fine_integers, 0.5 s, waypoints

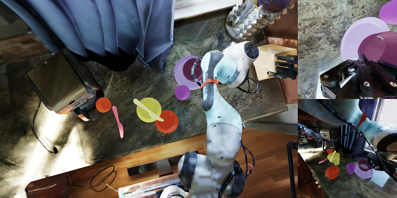R 621 -312 92, 5 26 -97, 17 95 26, 2. Camera 461 27 1300, 7 -2 -100, -24 -97 0
62075,-31231,9174,2744,30797,4111,246

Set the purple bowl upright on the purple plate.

62179,-31263,5342,2749,30817,4141,0
